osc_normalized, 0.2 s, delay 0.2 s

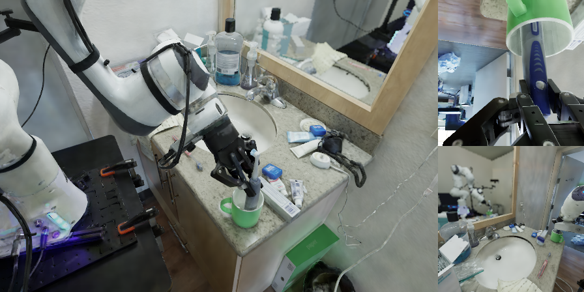R 419 -265 141, 24 -70 -67, 94 35 -3, 25. Camera 177 -518 597, 37 62 -70, 87 -50 1

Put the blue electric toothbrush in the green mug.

[-0.006, 0.005, 0.002, 0.000, 0.000, 0.000, -0.44]
